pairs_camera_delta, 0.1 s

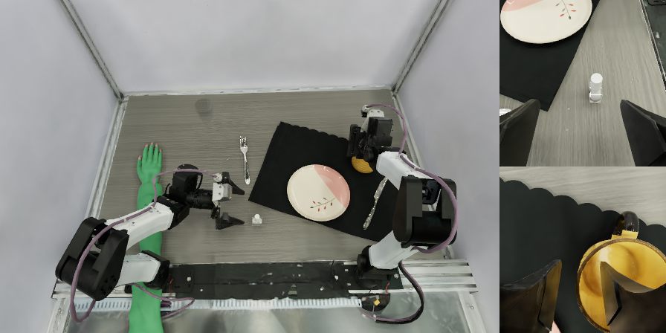R 369 -63 1031, 7 -30 95, 100 5 -6, 39. L -27 120 911, 97 11 22, 0 89 -47, 86. Camera 945, -3 -50 -86

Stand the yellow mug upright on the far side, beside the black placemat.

R: position x=-1 y=+1 z=+1 rotation rx=-0.2 ry=-0.5 rz=-0.5 grip=+1 | L: position x=-2 y=+20 z=+1 rotation rx=-2.9 ry=+0.0 rz=+1.9 grip=+1
